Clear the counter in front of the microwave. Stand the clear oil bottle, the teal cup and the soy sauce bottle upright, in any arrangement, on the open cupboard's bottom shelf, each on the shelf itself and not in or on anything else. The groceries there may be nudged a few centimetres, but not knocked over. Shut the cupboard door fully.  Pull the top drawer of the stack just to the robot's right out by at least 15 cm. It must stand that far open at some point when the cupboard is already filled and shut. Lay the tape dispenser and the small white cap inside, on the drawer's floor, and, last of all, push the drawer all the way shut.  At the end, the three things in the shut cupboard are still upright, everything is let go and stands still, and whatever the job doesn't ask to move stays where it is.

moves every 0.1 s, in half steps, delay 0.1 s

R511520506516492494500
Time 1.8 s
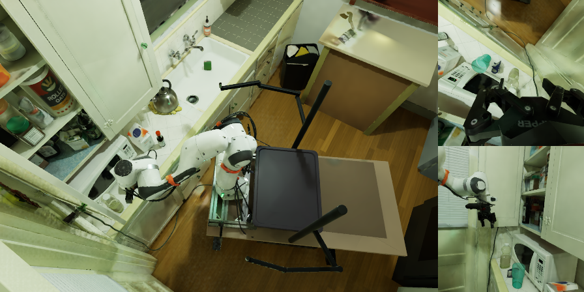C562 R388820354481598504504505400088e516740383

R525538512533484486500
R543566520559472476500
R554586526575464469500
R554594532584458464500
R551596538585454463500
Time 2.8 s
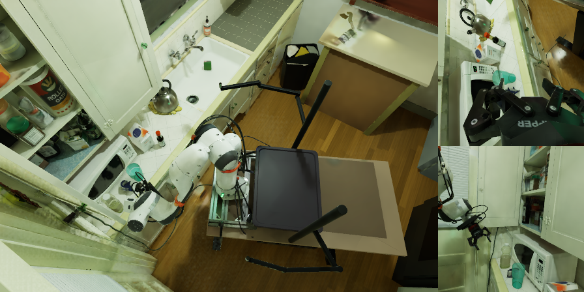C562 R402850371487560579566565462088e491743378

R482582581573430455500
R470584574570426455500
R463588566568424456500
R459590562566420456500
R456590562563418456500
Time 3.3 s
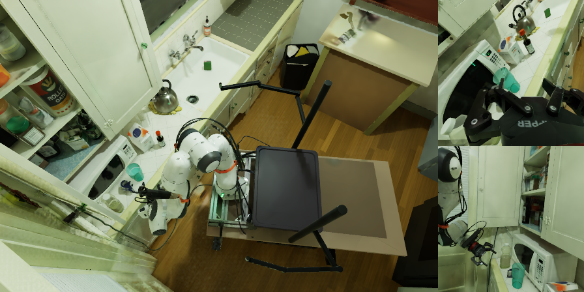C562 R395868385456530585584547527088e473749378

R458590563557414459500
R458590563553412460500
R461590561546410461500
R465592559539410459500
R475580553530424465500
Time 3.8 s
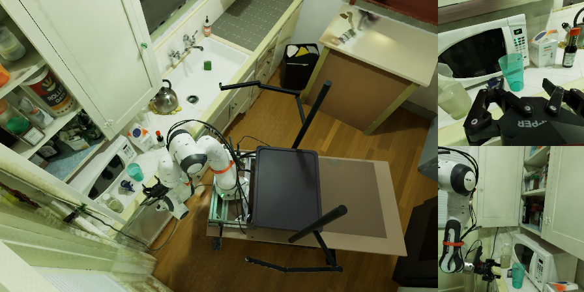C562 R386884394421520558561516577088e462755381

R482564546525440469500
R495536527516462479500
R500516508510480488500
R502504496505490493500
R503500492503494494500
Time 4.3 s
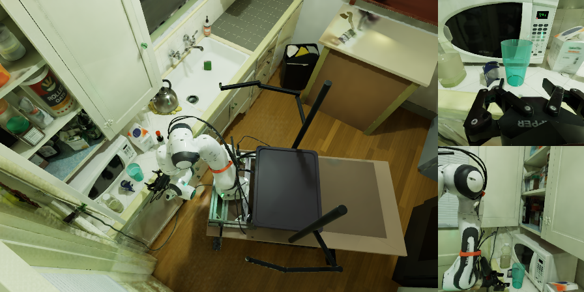C562 R383892401412524540542501591088e458757388

R504498496502496496500
R504498496
R504496499
R503494500
R503492503
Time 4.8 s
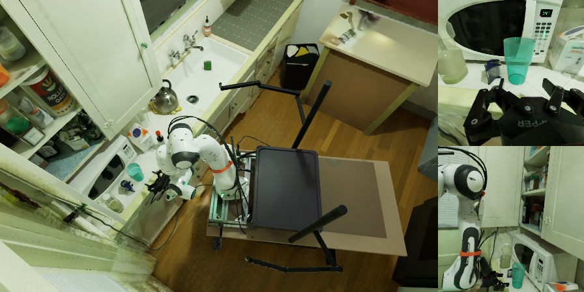C562 R383893400411526539540500592088e458757388

R503492503
R501492504
R501494504
hold
hold
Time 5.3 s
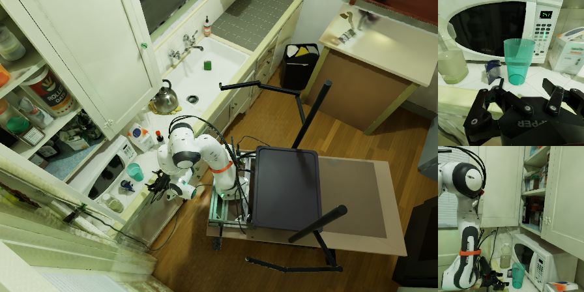C562 R384892400411526538540500592088e459756388

hold
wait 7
R477510505
R453516511
R427526521
R410534529
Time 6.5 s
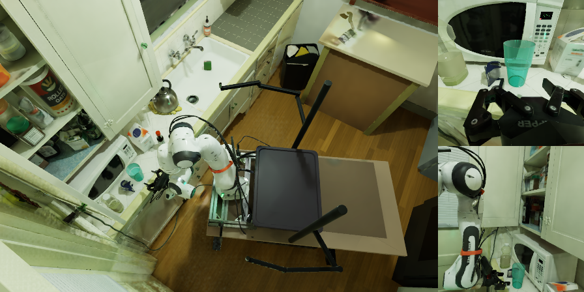C562 R380891401411525538539501592088e458757389

R407542531
R409546531
R424546526
R435542518
R457534509e466532496
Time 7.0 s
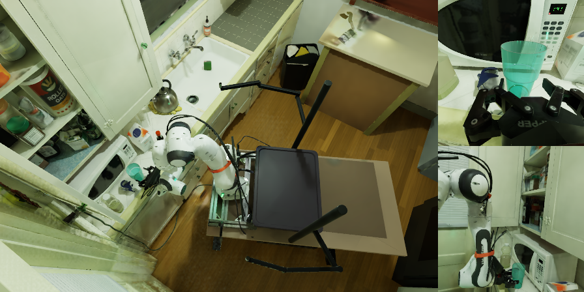C562 R366895408411525538540500592088e453761392

R474528502e475524490
R486522494
R491518487
R492514485
R493514487
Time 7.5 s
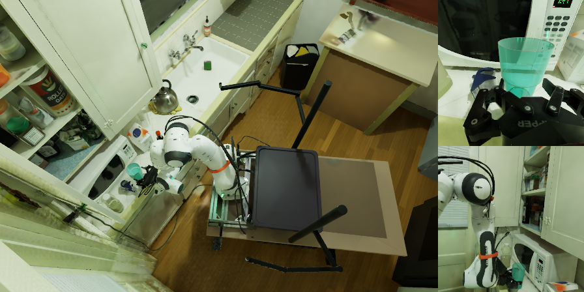C562 R363897409411526539540500592088e450764392

R493512490
R496510496
R497506500
R501502504
R503498503
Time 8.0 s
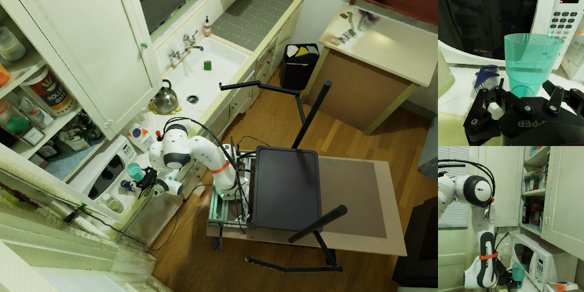C562 R362899407411526538539499592088e449765391

R503496503
R503496500
R503496500
R501496499
R501496499
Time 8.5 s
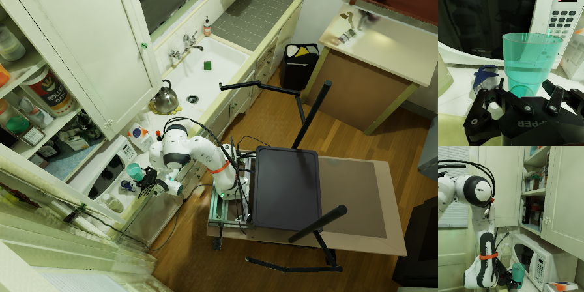C562 R362899408411526539540500592088e449765391

R501496499
R501496499
R501496499
R501496499500500500460
R503496500500500500460
R503496500500500500460
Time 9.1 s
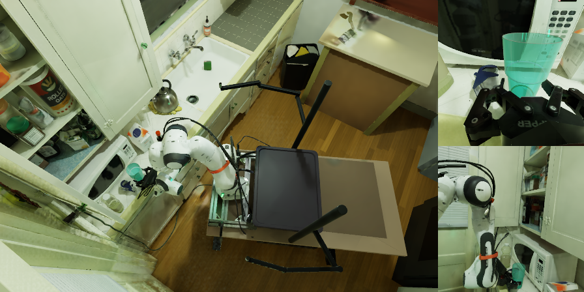C562 R362899408412526539540500592074e449765391

R500494500500500500460
R501466499500500500460
R500438497500500500460
R493390487500502500460e586424484
R488350475500504497490e620404480
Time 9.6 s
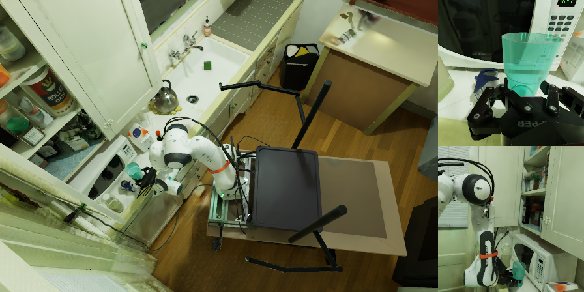C562 R360891407412525540542502591073e456759390

R485318463
R483298458504504496490
R483294458504504496490
R483298461506506497490
R471308459506504497490
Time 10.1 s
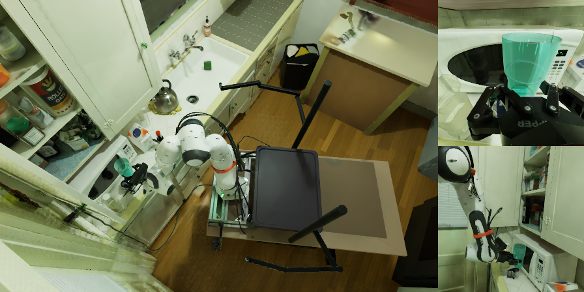C562 R355860400414525544546503589073e475747387

R454318455506504495490
R430328453506504495490
R410338452506504495490
R393348451506504495490
R380360452505504493490
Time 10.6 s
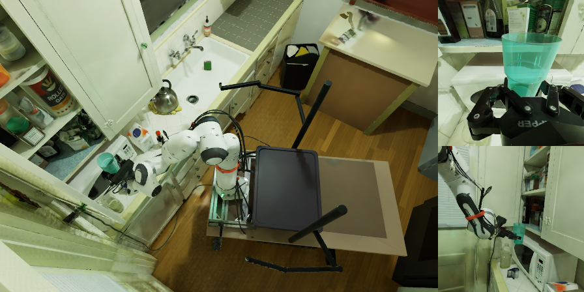C562 R345825391416525549551503586072e490742386

R374376458505504493490
R367390462505504493490
R378424471506502492490
R391452478506502492490
R421484491506500492490
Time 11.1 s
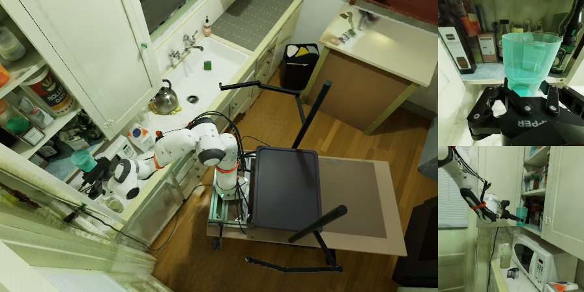C562 R326800383418525551554504584072e485743385

R445502499507500493490
R464512506506500495490
R476512506506500495490
R480510508506500495490
R481508506506500495490
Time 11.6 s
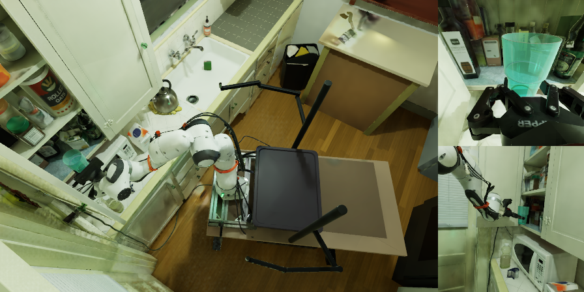C562 R322800382418526551553503584072e480745385

R484508506504500496490
R488506508
R494504508
R498502507
hold
